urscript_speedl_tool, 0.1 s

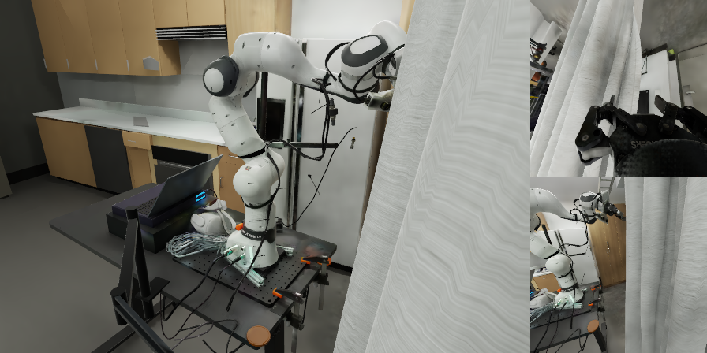R 386 159 662, 22 61 -76, 91 16 39, 88. Camera 750, 0 37 93, 100 0 0

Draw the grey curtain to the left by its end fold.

speedl(in_tool([-0.106, -0.013, -0.085, 0.00, -0.26, 0.39]), a=5)
rq_move(0)
